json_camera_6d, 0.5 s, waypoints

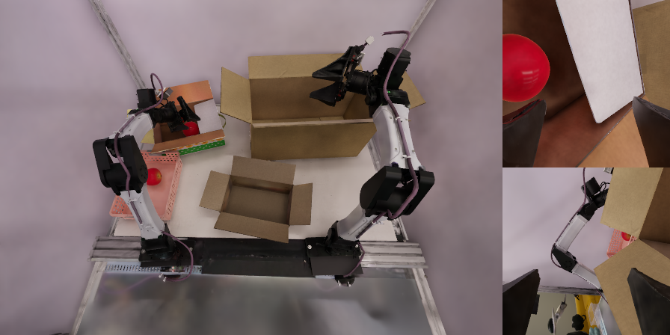R 193 -249 626, -90 -33 27, 18 27 94, 87. L -267 -206 921, 53 -28 80, 75 -29 -60, 87. Camera 838, -1 -50 -87
{"right": {"position": [0.193, -0.249, 0.626], "rotation": [0.386, -0.903, 0.189, 0.180, 0.275, 0.945], "gripper": 0.087}, "left": {"position": [-0.267, -0.206, 0.921], "rotation": [-0.398, -0.916, -0.051, 0.746, -0.291, -0.599], "gripper": 0.087}}

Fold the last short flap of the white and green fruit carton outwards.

{"right": {"position": [0.193, -0.249, 0.626], "rotation": [0.386, -0.903, 0.189, 0.180, 0.275, 0.944], "gripper": 0.086}, "left": {"position": [-0.252, -0.200, 0.930], "rotation": [-0.443, -0.896, 0.043, 0.600, -0.331, -0.728], "gripper": 0.087}}
